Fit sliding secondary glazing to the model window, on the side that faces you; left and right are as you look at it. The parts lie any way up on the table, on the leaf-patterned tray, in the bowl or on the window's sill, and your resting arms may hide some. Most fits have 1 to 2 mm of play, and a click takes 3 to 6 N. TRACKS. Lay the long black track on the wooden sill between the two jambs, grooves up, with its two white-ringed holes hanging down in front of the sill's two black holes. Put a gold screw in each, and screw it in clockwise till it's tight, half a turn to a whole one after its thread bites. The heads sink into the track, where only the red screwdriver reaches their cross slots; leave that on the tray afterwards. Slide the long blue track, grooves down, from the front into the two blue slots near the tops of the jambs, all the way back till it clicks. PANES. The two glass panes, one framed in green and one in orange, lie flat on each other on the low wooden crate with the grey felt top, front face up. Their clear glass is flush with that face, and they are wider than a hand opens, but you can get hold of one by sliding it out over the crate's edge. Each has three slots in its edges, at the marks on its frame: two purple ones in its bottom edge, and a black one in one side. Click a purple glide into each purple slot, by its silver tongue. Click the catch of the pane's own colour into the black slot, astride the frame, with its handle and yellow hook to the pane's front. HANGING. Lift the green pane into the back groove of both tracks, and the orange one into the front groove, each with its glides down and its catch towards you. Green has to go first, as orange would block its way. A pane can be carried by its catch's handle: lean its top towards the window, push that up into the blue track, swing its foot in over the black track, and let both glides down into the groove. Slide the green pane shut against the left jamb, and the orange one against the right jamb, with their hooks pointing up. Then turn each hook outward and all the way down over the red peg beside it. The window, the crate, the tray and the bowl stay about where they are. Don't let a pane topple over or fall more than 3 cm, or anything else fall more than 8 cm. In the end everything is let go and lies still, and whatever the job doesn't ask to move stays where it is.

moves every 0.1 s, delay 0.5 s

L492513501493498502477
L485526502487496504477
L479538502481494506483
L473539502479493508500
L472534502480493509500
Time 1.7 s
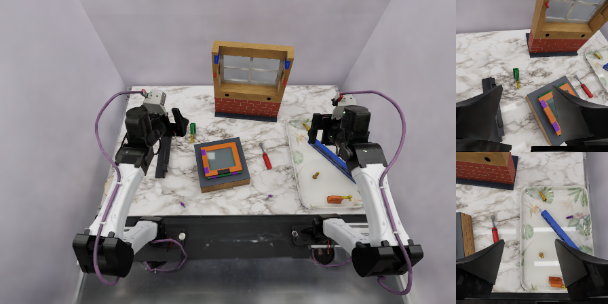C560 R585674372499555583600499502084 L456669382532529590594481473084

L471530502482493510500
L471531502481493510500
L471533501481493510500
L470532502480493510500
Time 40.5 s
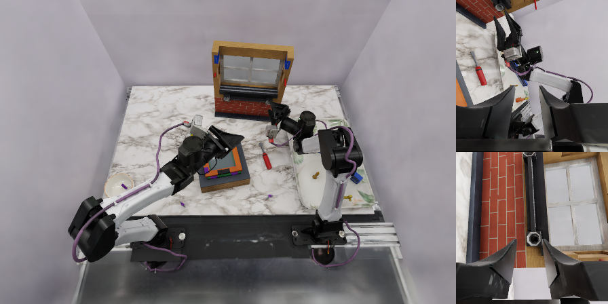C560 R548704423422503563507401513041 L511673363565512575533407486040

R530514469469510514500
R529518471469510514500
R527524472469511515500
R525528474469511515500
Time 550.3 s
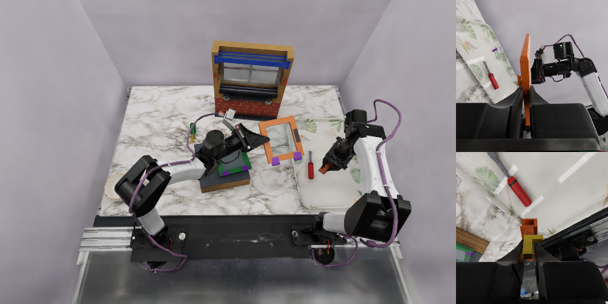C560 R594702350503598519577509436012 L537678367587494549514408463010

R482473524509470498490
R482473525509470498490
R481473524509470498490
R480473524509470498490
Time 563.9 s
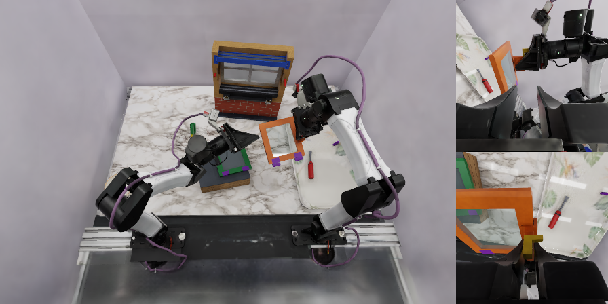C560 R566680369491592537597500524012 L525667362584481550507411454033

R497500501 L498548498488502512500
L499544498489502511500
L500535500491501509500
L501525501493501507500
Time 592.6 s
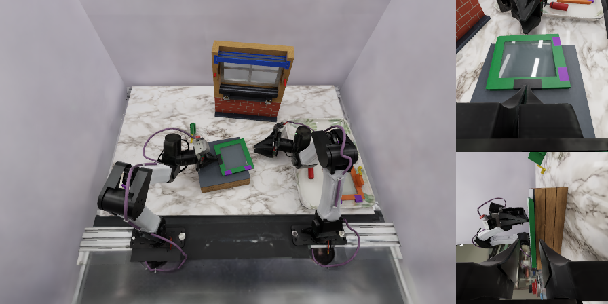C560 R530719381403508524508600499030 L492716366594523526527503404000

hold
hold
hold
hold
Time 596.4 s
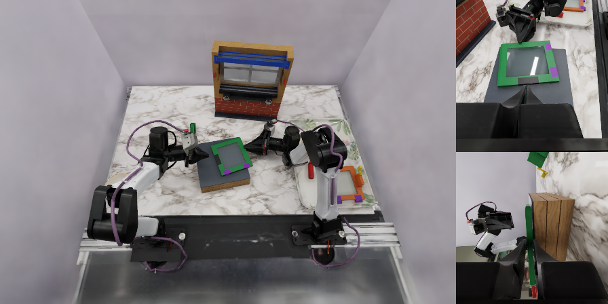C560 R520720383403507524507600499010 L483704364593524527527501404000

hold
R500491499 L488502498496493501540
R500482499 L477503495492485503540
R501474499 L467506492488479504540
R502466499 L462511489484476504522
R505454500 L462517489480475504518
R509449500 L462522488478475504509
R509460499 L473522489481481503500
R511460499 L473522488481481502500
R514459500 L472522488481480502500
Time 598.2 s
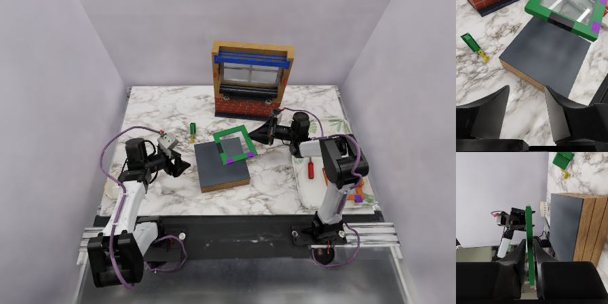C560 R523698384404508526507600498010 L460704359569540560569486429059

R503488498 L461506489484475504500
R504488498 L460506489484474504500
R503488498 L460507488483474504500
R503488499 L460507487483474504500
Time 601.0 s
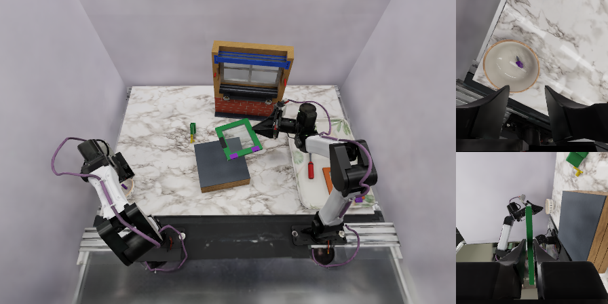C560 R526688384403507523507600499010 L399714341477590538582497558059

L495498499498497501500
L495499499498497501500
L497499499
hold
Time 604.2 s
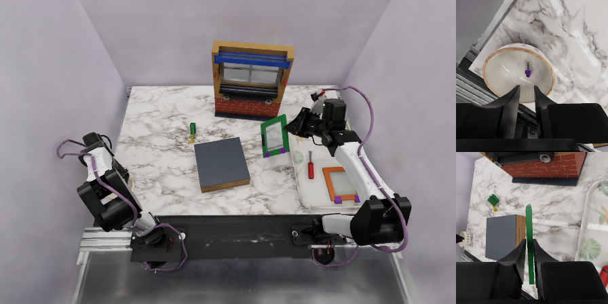C560 R560686384454553572585548519010 L395725341479598508567508574023

R521486487503499485492
R517486490503499488492
R514484493504499490492
R511482495505499491492
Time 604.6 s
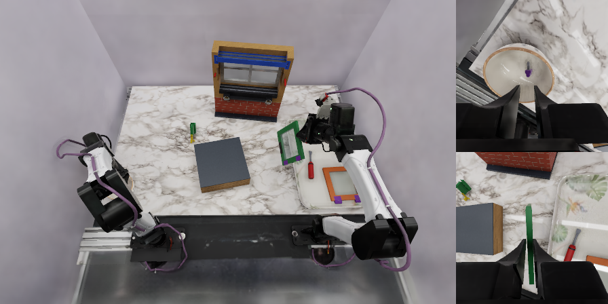C560 R570685376470562573595525519010 L395725341479597508567508574023

R510482496505500492492
R510481496505500493492
R509481497505500494492
R508482498506499495492
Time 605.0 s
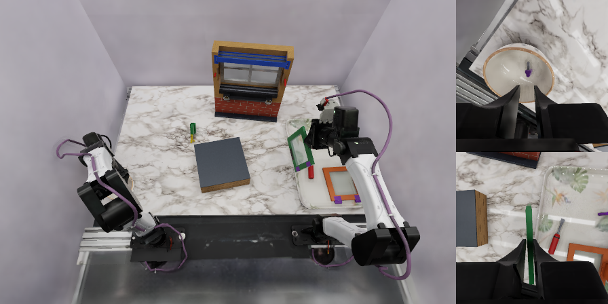C560 R576686370478567571597512519010 L395725341479597508567508574023

R506483501506500496492
R504483502506500497492
R502484504505500498492
R501484504505500499492
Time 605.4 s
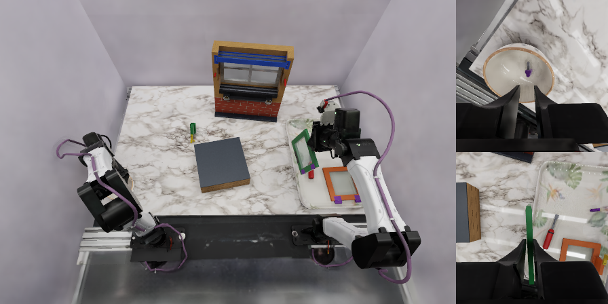C560 R578686368482569570598506520010 L395725341479597508567508574023

R501484504506499499492
R501484505506499499492
R500485505506499499492
R500488504505500500492
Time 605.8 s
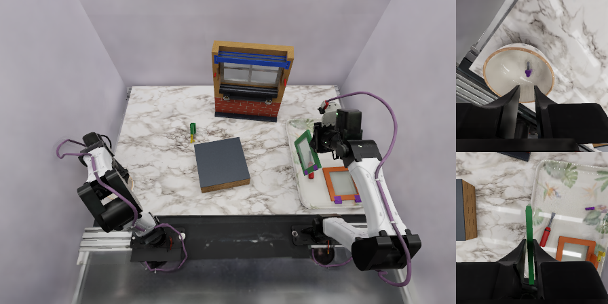C560 R579685367484570570598503520010 L395725341479597508567508574023

R500493503
R500496503
R500498503
R500498503
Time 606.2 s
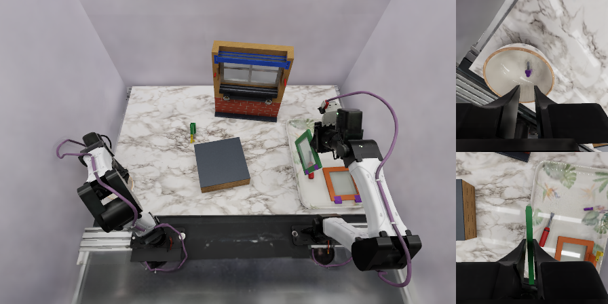C560 R580684367484569571598502521010 L395725341479597508567508574023

R500499502
hold
hold
hold
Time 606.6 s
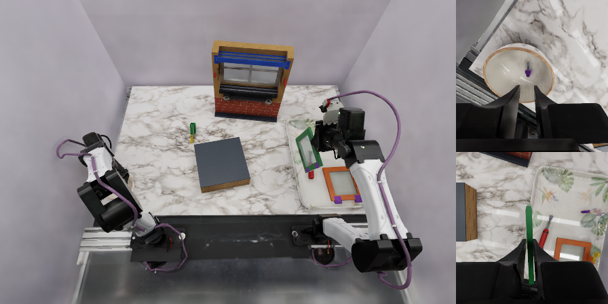C560 R580682367484567573598501521010 L395725341479597508567508574023

hold
hold
L501500500504501505500
L502499499509502510500
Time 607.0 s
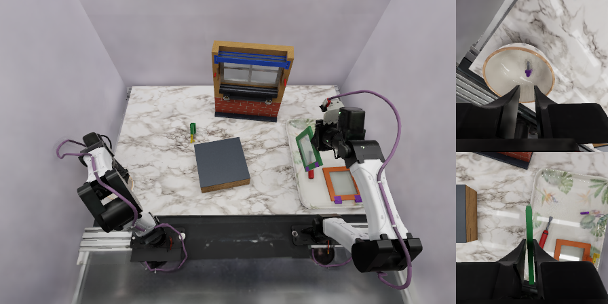C560 R580681368484566573598501521010 L395725341479598508567508574023

L502497499513503514500
L497492504517503518500
L492492509514502514500
L491495510509501510500
L490496510505501505500
L492499508502501503500
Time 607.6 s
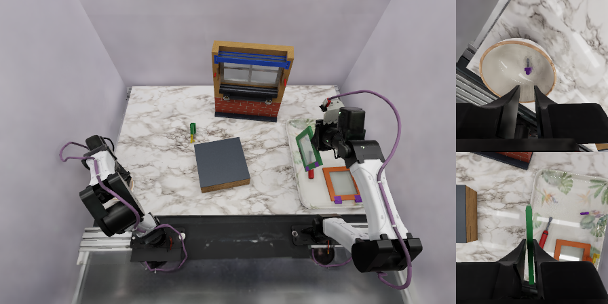C560 R580681368484566574598501521010 L397726339477597510567509573023

L494499506
L496500505
L496500504
L496499503
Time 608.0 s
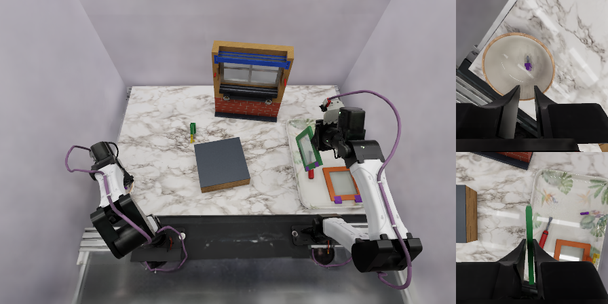C560 R580681368484566574598501521010 L398724339466591522568507573023

L497499502
L499499501
L499498501
L499498501
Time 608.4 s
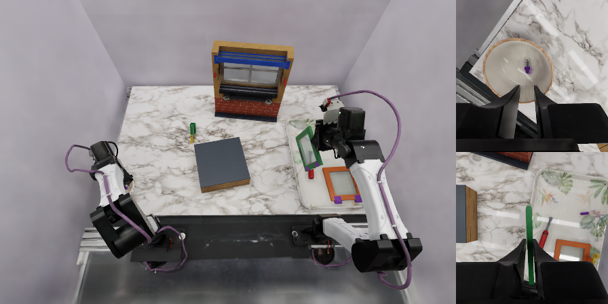C560 R580681368484566574598501521010 L397724340465591523568507573023

L499498501
L500498501
L500498501
L500498501
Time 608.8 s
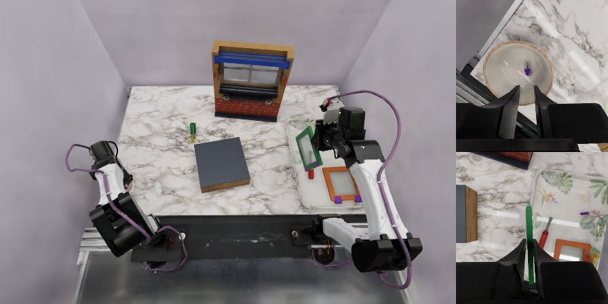C560 R580681368484566574598501521010 L396724340464590523569508572023

L499498501
L499498501
L499498501
L500498501
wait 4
L498506501504499504500
L495511503508498509500
L496511503508498508500
L495514502506498507500
L492512505505498505500
L493514505505498504500
L495516502503498502500
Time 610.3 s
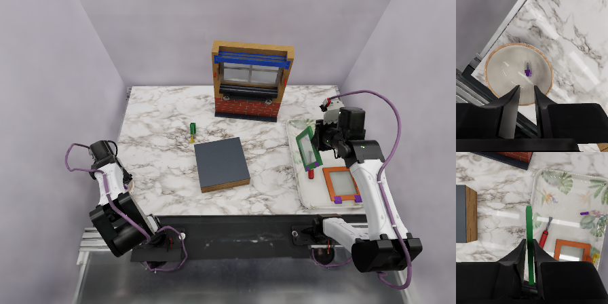C560 R580681368484566574598501521010 L396724341463589525568508573023

L496516502502498502500
L496516501
L496516500
L498515500
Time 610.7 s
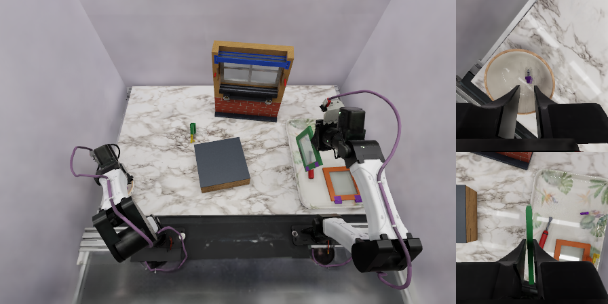C560 R580681368484566574598501521010 L394726342456585530568509573023

L499513498
L500512496
L501511495
L501511494
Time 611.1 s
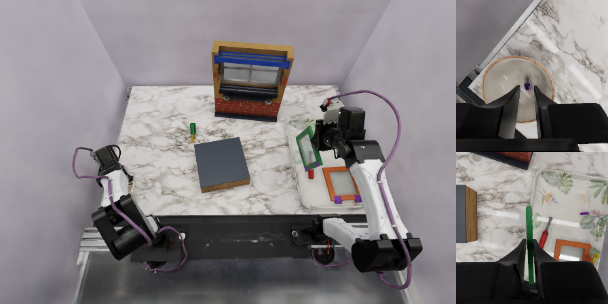C560 R580681368484566574598501521010 L393728344454583532567509574023

L502511494
L502511493
L502509494
L500505497
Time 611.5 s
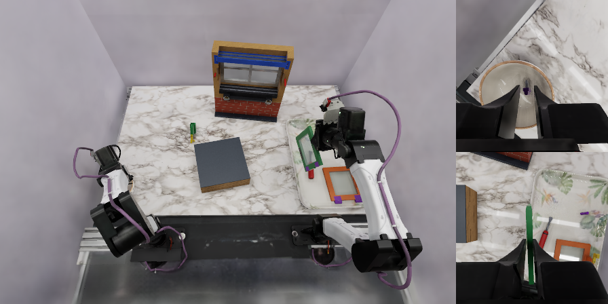C560 R580681368484566573598501521010 L392729345454583532567509574023

hold
hold
hold
L501500499500500499477
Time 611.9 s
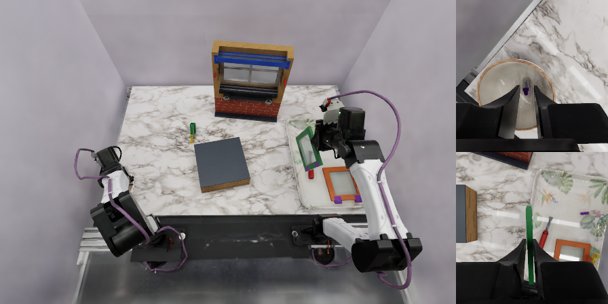C560 R580681368484566573598501521010 L392731344454583532567509574023

L501500499500500499477
L501500499500500499487
L502500500500501499492
L502500500500501499492
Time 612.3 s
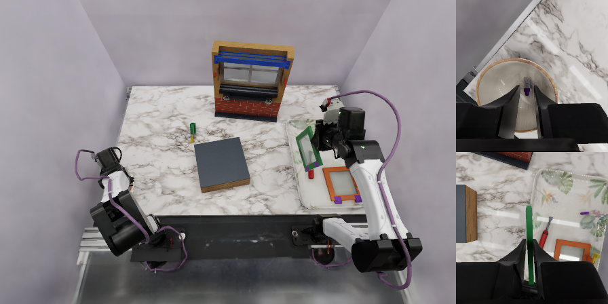C560 R580681368484566573598501521010 L392732344454583531567509574023

L502500500500501499492
hold
hold
hold
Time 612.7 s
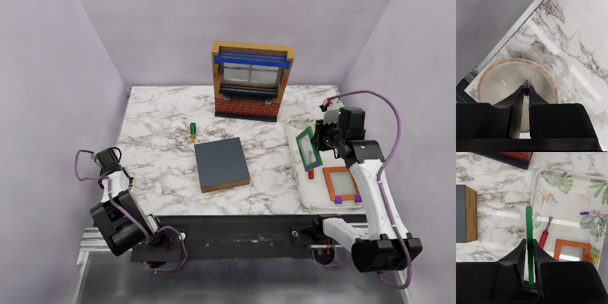C560 R580681368484566573598501521010 L392732343454583531566509575009

hold
L501483499
L501466499
L502451502
L500439509
L508444527502498499492
L517452541502496497492
L523471547501494496492
L521488544501492496492
L518498537501490497491
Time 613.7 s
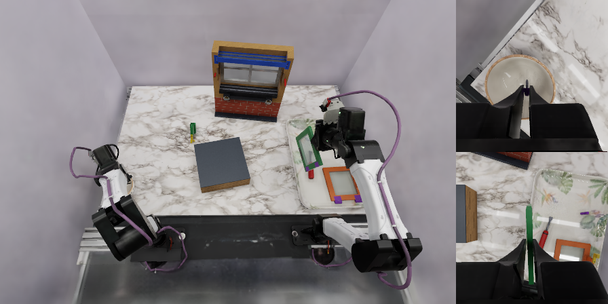C560 R580681368484566573598501521010 L392724344455583532566508574009

L510498527501491499491
L509503529503491501491
L510509530505492502491
L514517535505493502491
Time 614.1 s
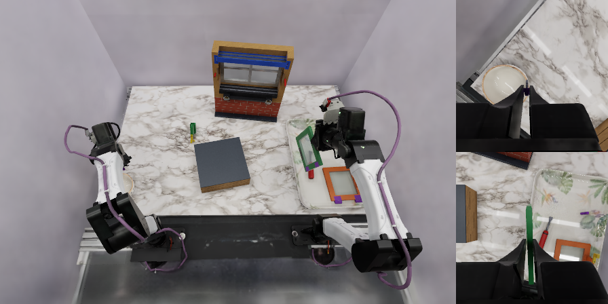C560 R580681368484566573598501521010 L397710357458584535568503574010

L509513533506494503491
L508516534507494503491
L507516533507494504491
L508518533507494504491
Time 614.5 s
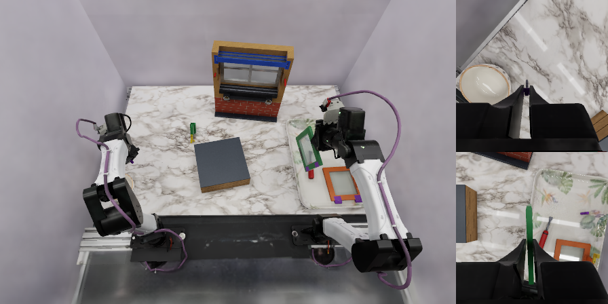C560 R580681368484566573598501521010 L402713364460586531563501577010

L507518530506495503491
L503510523506496503491
L498508517506496504491
L497508513505497504491
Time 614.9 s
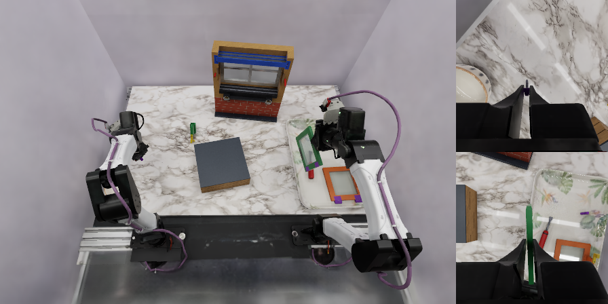C560 R580681368484566573598501521010 L408720372461587531561500579010

L497511509503498504491
L497514506502498504491
L497513505502498504491
L497510506502498504491
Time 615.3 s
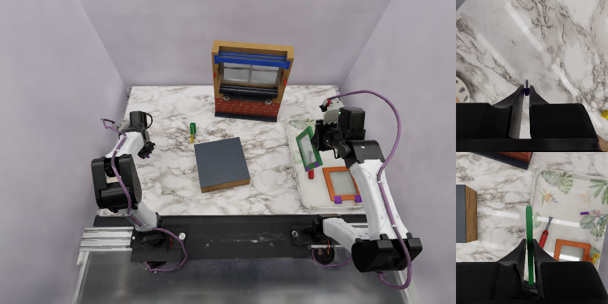C560 R580681368484566573598501521010 L411727378460586532559498581010

L497509507502498504491
L497509506502499504491
L497508505502499504491
L497505504501499504491
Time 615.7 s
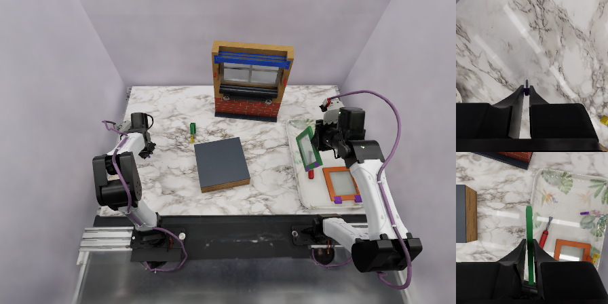C560 R580681368484566573598501521010 L411730379460586533558496581010

L497502505501499504491
L497501505501499504491
L497500505501499504491
L497500505501499504491
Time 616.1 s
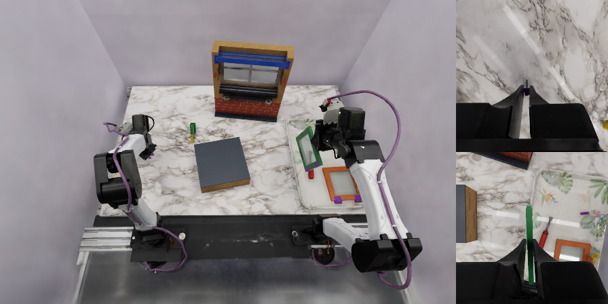C560 R580681368484566573598501521010 L411733379459585533558496582010

L498500504501499503491
L499499503
L499498502
hold
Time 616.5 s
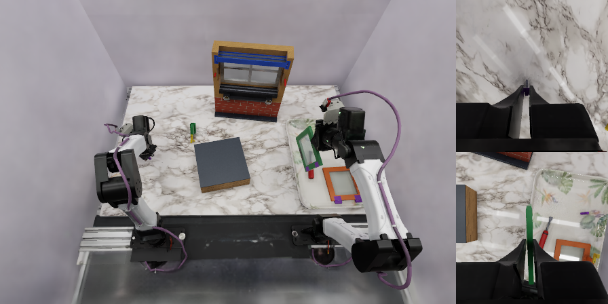C560 R580681368484566573598501521010 L411734379459585533558496582010

hold
hold
hold
L500500500500500500514
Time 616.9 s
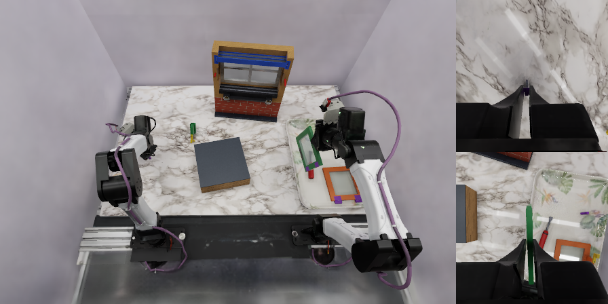C560 R580681368484566573598501521010 L410734380457584533557497582010

L501500500500500500514
L501500500500500500512
hold
L500500500
hold
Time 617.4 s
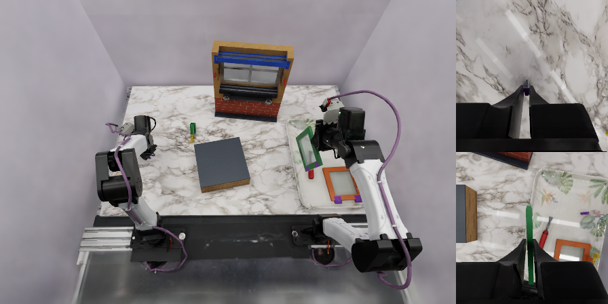C560 R580681368484566573598501521010 L410734380456583533557497582010

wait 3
L504491496
L509482493
L514469490502501504510
L517455488506501509510
L513453491510501515508
L508461490511500519500
L503488485510499521500
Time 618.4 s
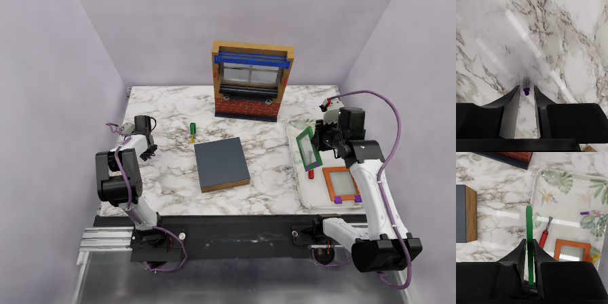C560 R580681368484566573598501521010 L410734380456584533557497582022

L500507484511497522500
L497509490510497517500
L495504498512497513500
L494497506513496510500
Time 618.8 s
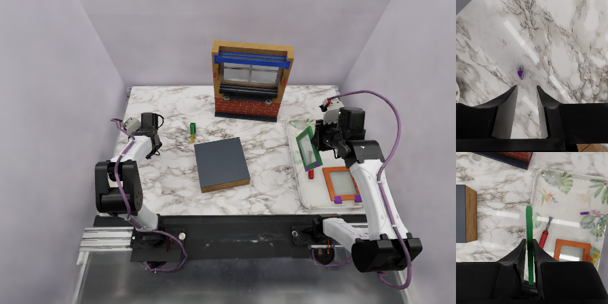C560 R580681368484566573598501521010 L417722380451577541560496580032

L495500504512497508500
L497502501509498507500
L499504500508498506500
L499505499506498506500
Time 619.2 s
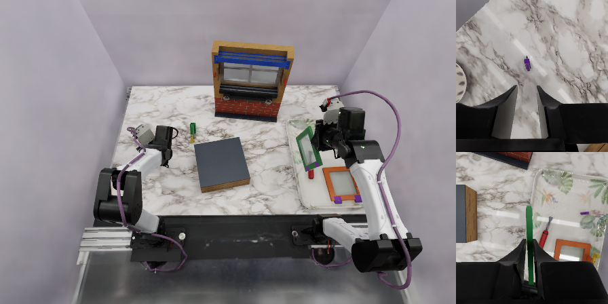C560 R580681368484566573598501521010 L420726374439565545562504578032

L499507498505498505500
L498508497505499505500
L498506497504499504500
L497503498503499503500
